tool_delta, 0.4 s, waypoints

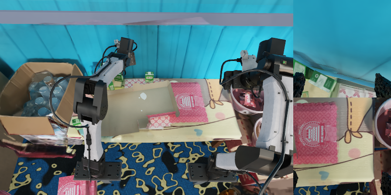R 363 536 421, 2 88 47, 100 0 -3, 94. L -124 676 696, -17 67 73, 98 1 22, 80. Camera 854, 1 83 55, 100 -1 0

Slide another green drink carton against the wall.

R500500500 L529403502506501496501
